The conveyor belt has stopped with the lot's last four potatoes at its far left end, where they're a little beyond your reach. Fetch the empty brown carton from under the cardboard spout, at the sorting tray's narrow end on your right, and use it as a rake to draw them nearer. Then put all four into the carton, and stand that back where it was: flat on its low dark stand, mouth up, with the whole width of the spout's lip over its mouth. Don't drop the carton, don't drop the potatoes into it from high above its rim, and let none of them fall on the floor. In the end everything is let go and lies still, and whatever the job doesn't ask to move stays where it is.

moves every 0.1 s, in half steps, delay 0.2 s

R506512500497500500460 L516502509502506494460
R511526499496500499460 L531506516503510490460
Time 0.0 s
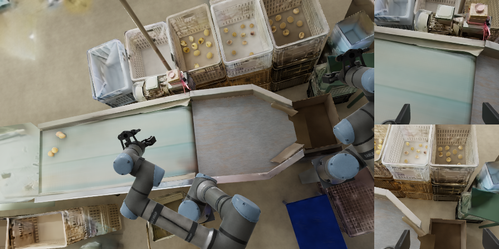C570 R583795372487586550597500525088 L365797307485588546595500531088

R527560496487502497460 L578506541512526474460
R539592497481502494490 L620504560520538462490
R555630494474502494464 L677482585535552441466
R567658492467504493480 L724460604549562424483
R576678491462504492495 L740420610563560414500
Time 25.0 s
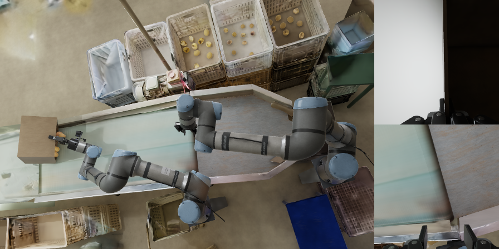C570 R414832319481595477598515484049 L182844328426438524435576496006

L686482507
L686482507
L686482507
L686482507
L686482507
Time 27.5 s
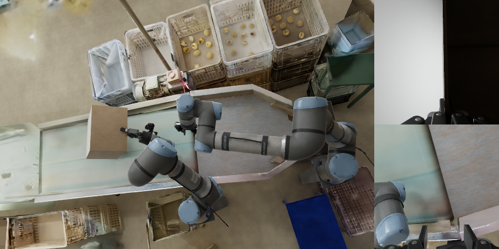C570 R414832319481595477598515484049 L312836333426438525435576496005

L537494500
L521496500
L513496500
L506496500
L503498500
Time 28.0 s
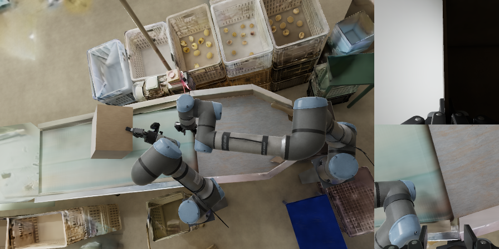C570 R414832319481595477598515484049 L318835333426438525435576496005

L503498500
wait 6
L493498499
L488496498
L474486496500502500495
L461476496
L453452494
L450430491500504500495
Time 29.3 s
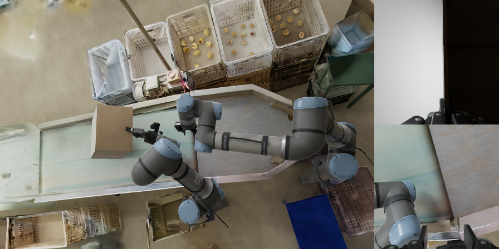C570 R414832319481595477598515484049 L317834332426438525435576497005

L463402484502508494495
L480382477505512488495
L504374464511520478495
L525374453517524467495
L539388439526530457495
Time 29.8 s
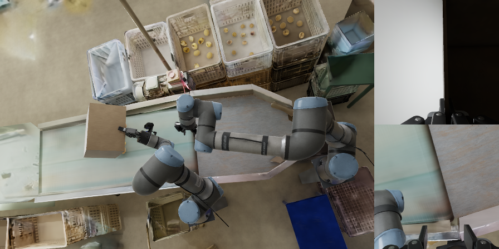C570 R414832319481595477598515484049 L312821331425439527437578500005

L548400431534532448495
L551418422542530441495
L553432416549530437495
L554448412554526433495
L553456411558522432495
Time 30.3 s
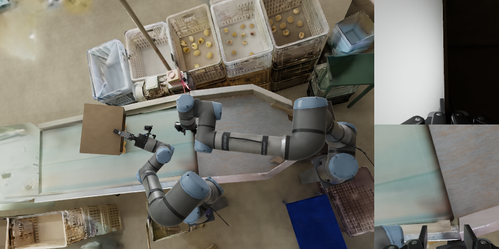C570 R414832319481595477598515484049 L317805321417454531459589522005

L554470409560518430495
L554482409563514430495
L555496411563510430495
L557506412563506430495
L560520414561502429495
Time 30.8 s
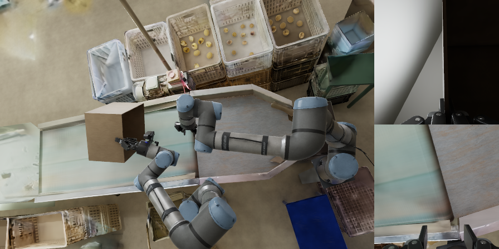C570 R414832319481595477598515484049 L325800308408477530496585552005

L562530419561500429495
L564544425561496426495
L564554431559492424495
L566570441555488423495
L568580448552486421495
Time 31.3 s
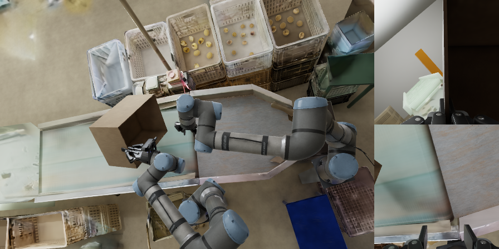C570 R414832319481595477598515484049 L334805296404504528524561576005

L572594456546482418495
L574604463542480417495
L577616471536476415495
L579624478532472414495
L587628485524468413495
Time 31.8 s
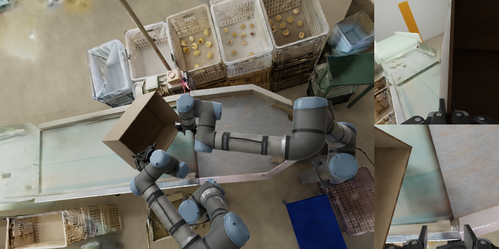C570 R414832319481595477598515484049 L345818289410536526536526589006

L591632489519466413495
L600630491512464413495
L604628492506462413495
L602616492499464421495
L596602492496466428495
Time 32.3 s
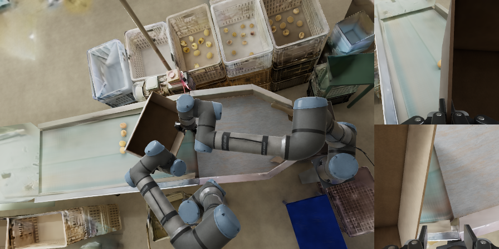C570 R414832319481595477598515484049 L358838287431570519527501596006

L579578494494474442495
L562558495495480456495
L542538497495486472495
L525522498496492483495
L514512499498496490495
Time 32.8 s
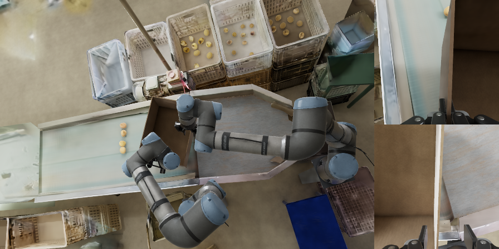C570 R414832319481595477598515484049 L370851287455589509512496599006

L506506500
L503504500
hold
hold
hold
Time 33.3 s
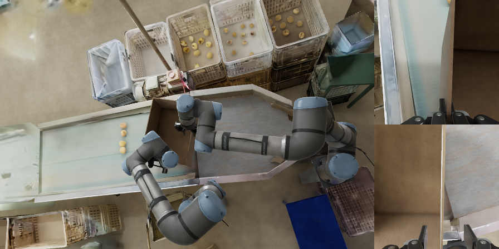C570 R414832319481595477598515484049 L372852286458590508511497599006

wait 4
R497512503
R496526507500500497500
R491550511500502494500
R488572514499502492500
R487590515499502492500
R485600514500502494500
R487602510
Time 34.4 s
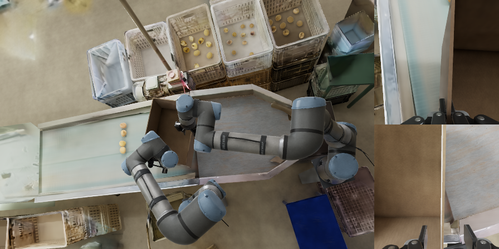C570 R413837320483596477598514484049 L372852286458591507511497599006

R488602508
R490592505
R492584503
R493564502500500497460
R496548502500500497460
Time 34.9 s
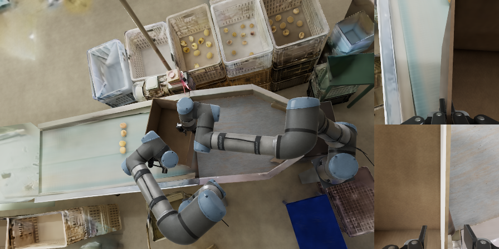C570 R411851322484596477598512483049 L372852286458591507511497599006

R497532500501500498460
R499522502
R500514500500500500461
R500510500500500500475
R498508499500500500490
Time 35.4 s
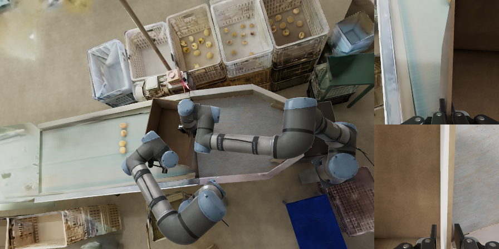C570 R411856322484596477598512483010 L372852286458591507511497599006

R498506499498500499492
R498504499498500499495
R501504498498500499495
R501502498500500500495
hold
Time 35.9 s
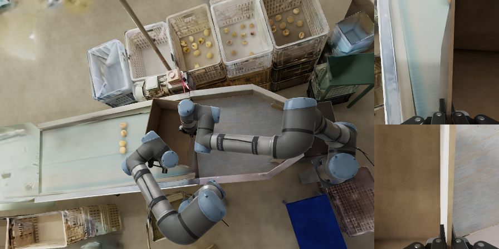C570 R411857322484596477598512483006 L372852286458591507511497599006

hold
hold
hold
R500496500
R500494500
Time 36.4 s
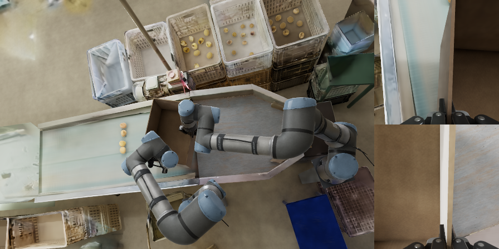C570 R411858322484596477598512483006 L372852286458591507511497599006

R500494500
R500494500 L500498500500500500540
R500494500 L500498500500500500540
R500494500 L500486500500500500540
R500494500 L503474500500500500540
R500494500 L501440498499500502540
R498494499 L501412498499502502538
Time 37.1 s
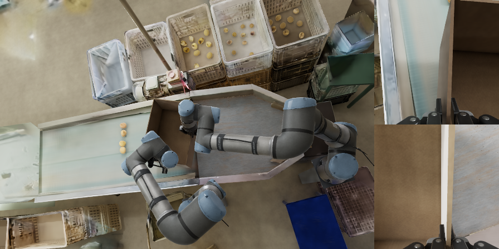C570 R411858322485596477598511483006 L372852287458591508511497599030

R498494499 L478394507497512500523
R498494499 L453386515497522500522
R500494500 L405406532494540498518
R500496500 L364428545493556496507
L327452558491568495500
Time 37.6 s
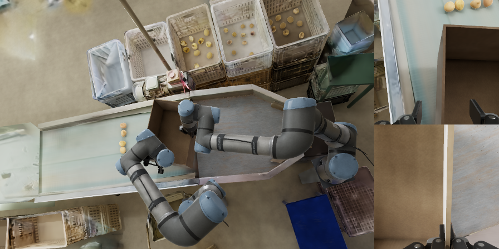C570 R411858322485596477598512483006 L369838288459591509516497599068

L299470565491578495500
L288492566491582495500
L282510564491586495500
L289544553491586495500
L298574546491584495500
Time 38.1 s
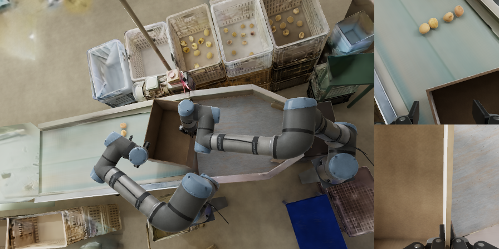C570 R411857322484596477598512483006 L342832298467592519551501586068

L311610533491582495500
L320638525491580495500
L328658519491578495500
L332670515491578495500
L335676514491578495500
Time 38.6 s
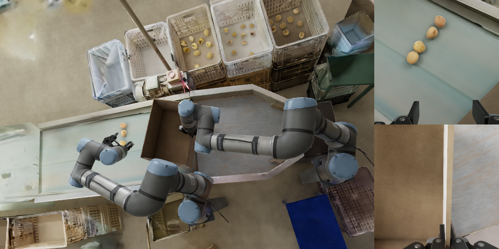C570 R411857322484596477598512483006 L313846304480594526583502556068

L336680513491578495500
L348670512492572494500
L359660511492568494500
L389630507494554495500
L414604505495542496500
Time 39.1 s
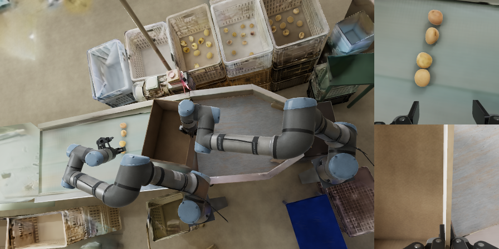C570 R411857322484596477598512483006 L288871306493596527598502520068

L445570503497528497500
L467544501497516497500
L484524500498508499500
L493512499
L497508497
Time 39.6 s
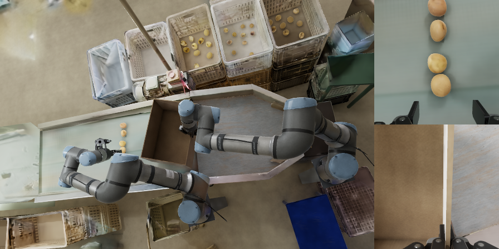C570 R411857322484596477598512483006 L278883307499596526600500503068

L498506499
L500504497
hold
hold
hold
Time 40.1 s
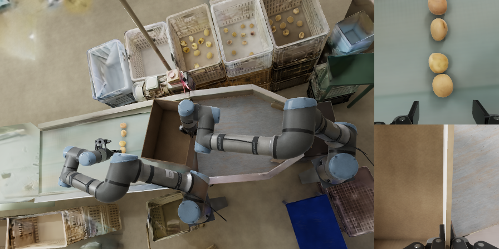C570 R411857322484596477598512483006 L278884307499597526600500502068

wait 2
L500510503
L500520506
L499544510500502500500
L501568514
L502588520
L502602523
L500600524
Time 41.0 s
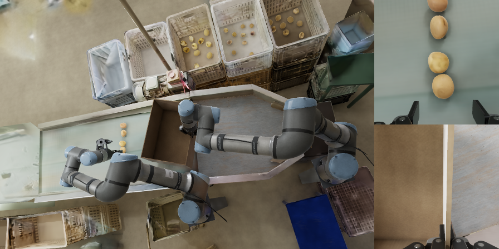C570 R411857322484596477598512483006 L278890308499597526600500501068

L500596524
L500582521
L500568518
L501548514498500499460
L501530511498500499460
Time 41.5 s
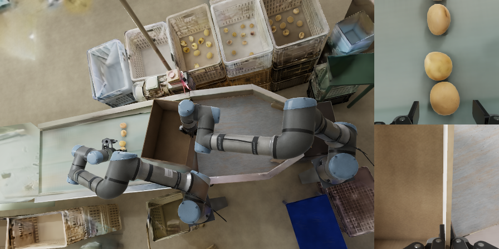C570 R411857322484596477598512483006 L278904311500597526600500501068

L502516507500500500460
L499506504
L499500504500500500460
L500498503500500500460
L500498503500500500461
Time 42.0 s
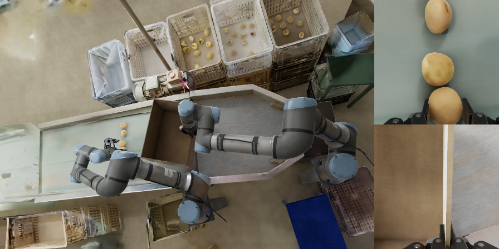C570 R411857322484596477598512483006 L278907312500597526600500501040

L499498502500500500461
L499498502500500500461
hold
L499484502
L500470500
L509434502
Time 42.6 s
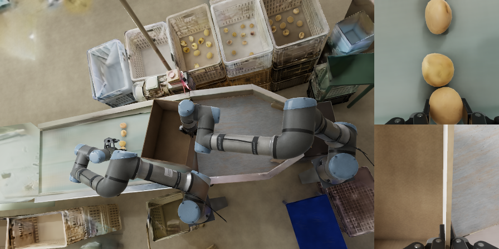C570 R411857322484596477598512483006 L278907312500597526600500501040

L517398504
L539358510500502503490
L559328514
L585312520499504502490
L607304526
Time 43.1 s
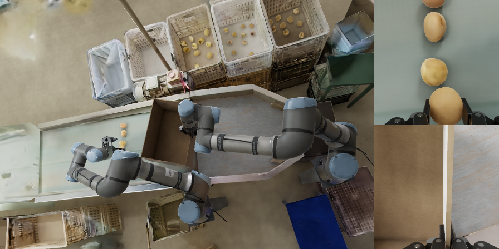C570 R411857322484596477598512483006 L280894313500597525600500501040

L621300527497504503490
L630298530
L634298531
L636298529497502503490
L640306530497504503490
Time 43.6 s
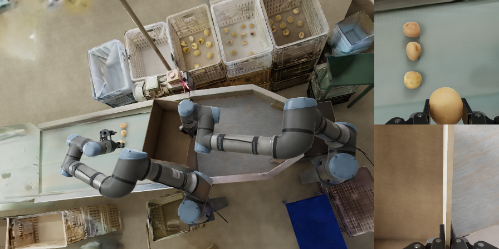C570 R411857322484596477598512483006 L297865317500597524600501499040

L643312533496504502490
L655338540495506503490
L667362545493508505490
L684402555492512506490
L699434562489514509490
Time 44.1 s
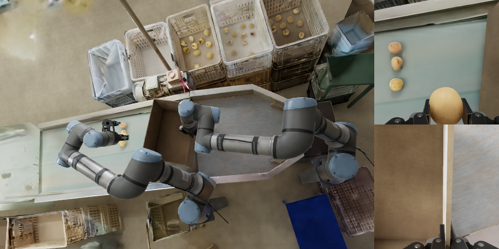C570 R411857322484596477598512483006 L318838323499598522600501497040

L712462568489516509490
L720480572488516511490
L714502570488516511490
L705520565488516511490
L676560553491514508490
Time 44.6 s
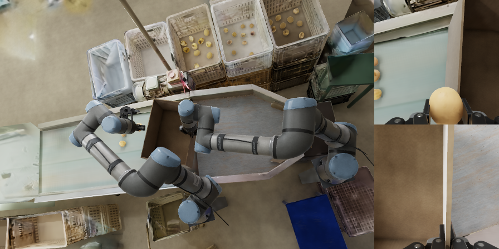C570 R411857322484596477598512483006 L349830333497599517599505489040

L649594541492510506490
L607638526496508505490
L572672514497504503490
L542694507
L520704501
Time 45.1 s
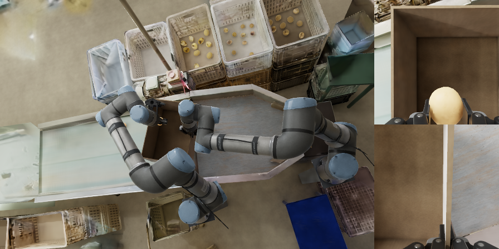C570 R411857322484596477598512483006 L372843340494599513598508483040

L506700500
L497694500
L493668499
L493644499
L493602499500500500521
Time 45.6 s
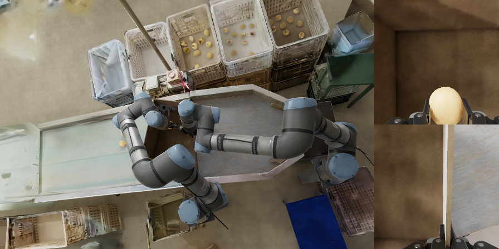C570 R411857322484596477598512483006 L374872341493599512598509483040

L496570499500500500521
L497542497500500500521
L498522499500500500521
L498512499500500500520
L498506499
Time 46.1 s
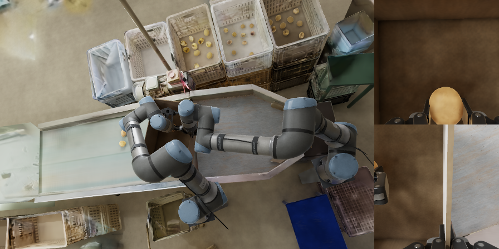C570 R411857322484596477598512483006 L373885341493599512598509483056

hold
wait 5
L502478501
L503454500
L503406500
L504362501
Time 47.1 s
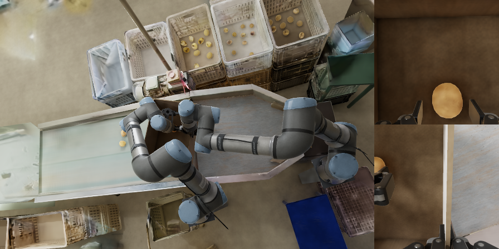C570 R411857322484596477598512483006 L373885341494599512598508482061

L504322501
L507292501
L501280498
L495274496
L462300489503498500508
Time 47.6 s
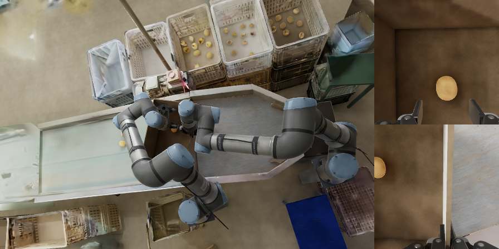C570 R411857322484596477598512483006 L373862341494599512598508482061

L430328480504498498508
L381374470507496495508
L341414461509494492508
L309444455512494492500
L288464453512492492500
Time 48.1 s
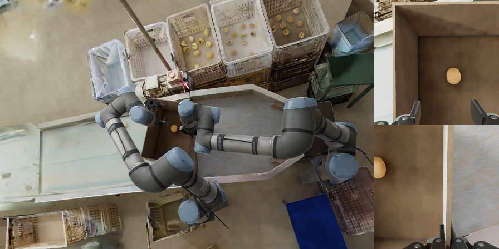C570 R411857322484596477598512483006 L363837339495599514598507484068

L279488451512492492500
L278504449512492492500
L288540450511494493500
L299570452509494492500
L313606454508496494500
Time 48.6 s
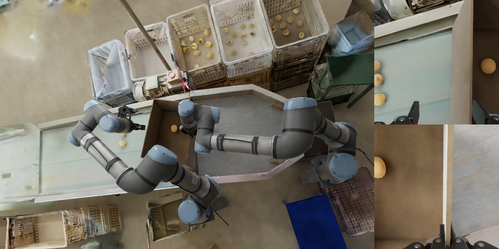C570 R411857322484596477598512483006 L331834332499598519599504488068

L325634456507496495500
L334654458505496497500
L338666459505496497500
L339674460
L341676461
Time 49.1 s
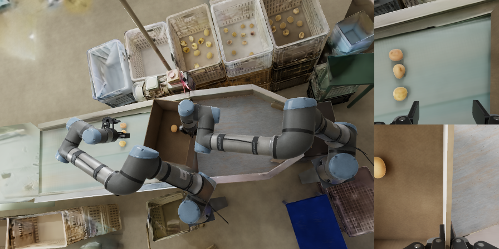C570 R411857322484596477598512483006 L304852325501597523600501490068

L352666463504498498500
L361656466
L390624472
L413598478503498497500
L444564486
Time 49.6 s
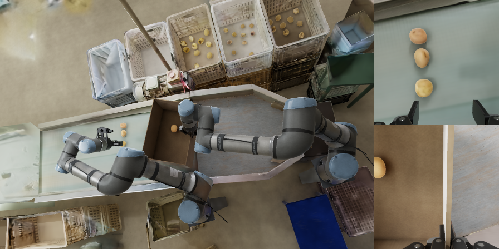C570 R411857322484596477598512483006 L282877320502597525600500492068

L467538493
L483520496
L491508498
L496504499
hold
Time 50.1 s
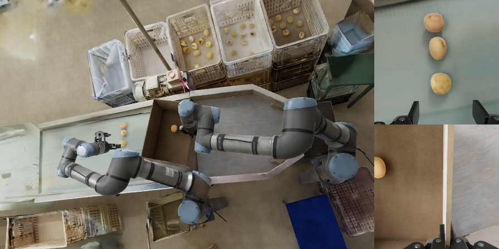C570 R411857322484596477598512483006 L275885318503597525600499492068

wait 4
L502508504
L502518507
L501542514500500503500
L502564520
L503586524
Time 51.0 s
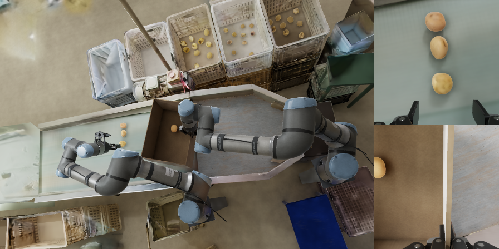C570 R411857322484596477598512483006 L275886318503597526600499492068

L504598527
L504600527
L504596527
L503582521
L503568518
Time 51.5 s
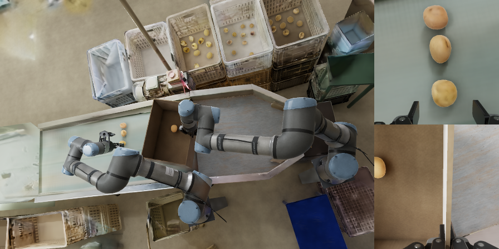C570 R411857322484596477598512483006 L275899322502597526600500492068

L502548513500500500460
L502530507500500500460
L502516504500500500460
L503508503
L502502501500500500460
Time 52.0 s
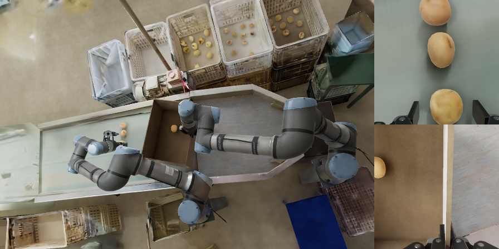C570 R411857322484596477598512483006 L275907324501597526600501492058

L502500501500500500460
L502500501500500500461
L502500501500500500461
L502500501500500500461
hold
